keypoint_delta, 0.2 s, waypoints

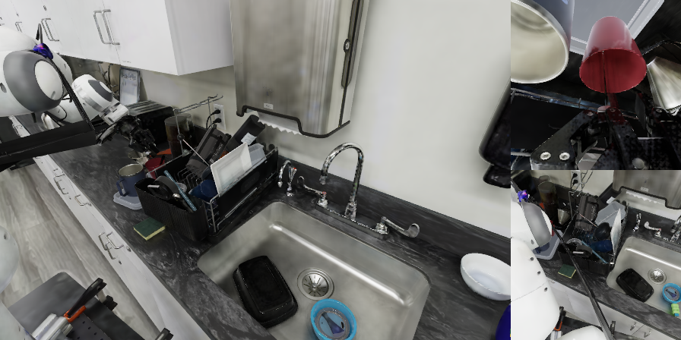R -422 447 910, 57 82 -2, 7 -2 100, 26. Camera 740, -2 51 86, 100 3 0

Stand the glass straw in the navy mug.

R497443473499496485493506494
